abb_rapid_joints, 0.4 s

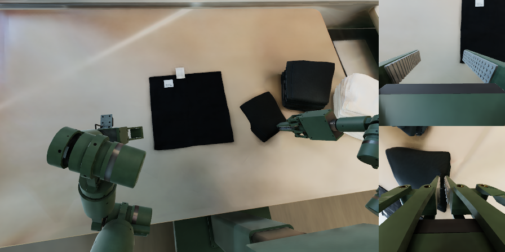R joints 121 -92 42 102 16 -105 -65, 406 -184 31, 29 17 -94, -82 -47 -34, 9. L joints -110 -88 108 -139 -7 139 -24, 401 425 151, 32 -3 -95, 0 -100 3, 85. Camera 214 308 774, 29 -15 -95, -13 -99 12
T_ROB_R: MoveAbsJ [120.9,-92.4,42.3,102.4,15.6,-105.4,-65.5], vmax, fine, tool0;
T_ROB_R: g_MoveTo 8.6;
T_ROB_L: MoveAbsJ [-110.2,-87.5,108.2,-139.5,-6.9,139.3,-23.9], vmax, fine, tool0;
T_ROB_L: g_MoveTo 85.2;

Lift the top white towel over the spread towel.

T_ROB_R: MoveAbsJ [121.5,-92.7,42.4,103.3,15.6,-106.7,-65.3], vmax, fine, tool0;
T_ROB_R: g_MoveTo 49.5;
